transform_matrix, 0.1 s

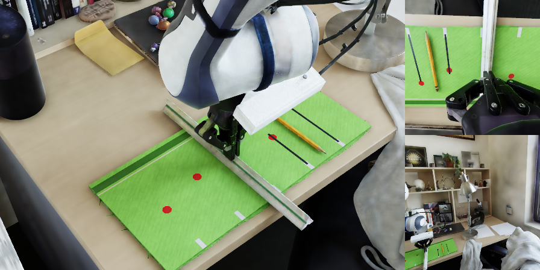R 465 247 34, 0 0 -100, -77 64 0, 6. Camera -151 173 701, 69 13 -71, 18 -98 -1
matrix: -0.637 -0.771 0.000 0.465 -0.771 0.637 -0.004 0.247 0.003 -0.003 -1.000 0.034; gripper: 0.006

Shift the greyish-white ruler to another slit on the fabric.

matrix: -0.637 -0.771 -0.004 0.466 -0.771 0.637 0.003 0.248 0.000 0.005 -1.000 0.034; gripper: 0.024
